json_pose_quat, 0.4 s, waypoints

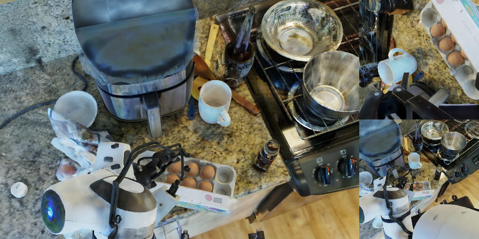R 328 138 202, 42 -49 -76, -44 62 -65, 86. Camera 57 113 1070, 42 -1 -91, -3 -100 0
{"arm": {"position": [0.328, 0.138, 0.202], "rotation": [0.132, -0.293, 0.891, -0.320], "gripper": 0.086}}

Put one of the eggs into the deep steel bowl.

{"arm": {"position": [0.368, 0.115, 0.155], "rotation": [0.032, -0.282, 0.955, -0.082], "gripper": 0.087}}
